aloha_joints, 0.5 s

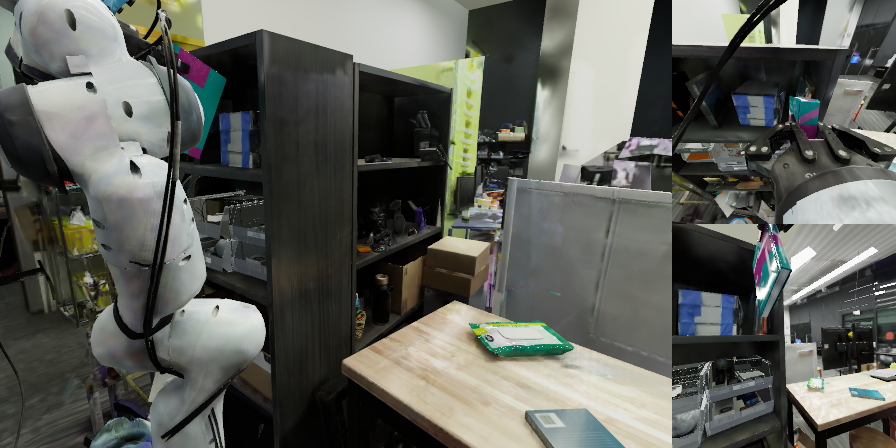R joints 27 -24 34 -91 -59 95 -113, 348 312 753, 92 -26 -29, -28 -96 0, 25. Camera -369 -431 580, 89 40 -23, 41 -91 0
[0.474, -0.420, 0.588, -1.594, -1.025, 1.652, -1.965, 0.28]

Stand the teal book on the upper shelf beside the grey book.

[0.468, -0.410, 0.491, -1.645, -1.072, 1.786, -1.954, 0.00]
